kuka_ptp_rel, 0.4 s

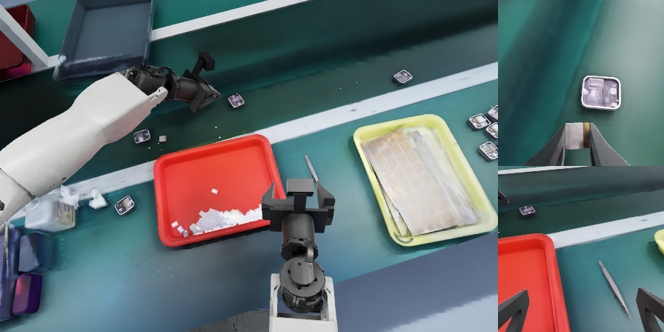R joints 31 -4 -2 125 -3 -26 1, 443 -240 129, 92 2 -38, 3 -100 2, 89. L joints 41 19 -53 -62 24 32 25, 746 -17 54, 44 -56 -70, -79 -61 -1, 20. Camera 227 -199 677, 43 10 -90, 7 -99 -7

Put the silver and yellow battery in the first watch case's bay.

L: PTP_REL {A1 3.05, A2 -3.26, A3 -3.06, A4 6.58, A5 -1.60, A6 -3.86, A7 4.77}
L: GRIP(8.5)
